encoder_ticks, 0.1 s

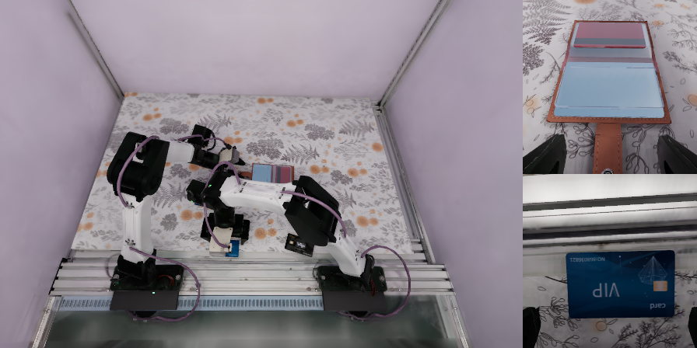R joints 67 128 100 -70 -18 -112, 107 78 47, -34 0 -94, 5 100 -2, 92. L joints -17 124 69 -10 60 62, 365 43 37, -5 -89 -45, -100 5 1, 58. Camera -110 4 850, 49 -4 -87, 0 -100 4
2815,3501,3187,1247,1840,774,92,1855,3464,2835,1933,2735,2750,58

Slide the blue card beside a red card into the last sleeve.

2816,3528,3188,1269,1841,761,93,1855,3464,2835,1933,2735,2750,58
